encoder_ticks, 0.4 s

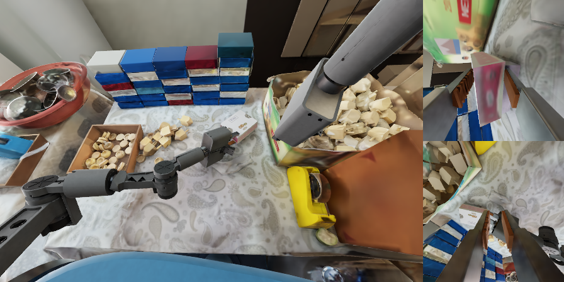R joints 52 81 -77 -63 -92 6, 436 -113 238, 5 14 -99, -90 43 1, 14. L joints 17 71 -93 11 33 11, 523 -17 52, 65 -65 -40, -36 20 -91, 36. Base. Head 7 60. Camera 227 9 541, 49 11 -87, 13 -99 -5
2636,2971,1167,1330,1007,2119,14,2238,2856,991,2174,2429,2175,36,0,0,2048,2132,2731

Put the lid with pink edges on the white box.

2636,2971,1167,1330,1007,2119,14,2233,2857,988,2146,2443,2201,42,0,0,2048,2131,2732
